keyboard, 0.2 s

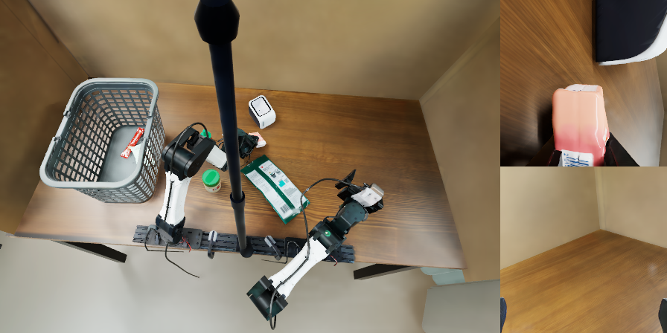R 400 793 361, 60 3 80, 79 18 -59, 102. L 36 957 635, 54 49 69, 45 -86 25, 19. Camera 988, 1 88 47, 100 -2 0

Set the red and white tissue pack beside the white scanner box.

L> d1 r1 z27
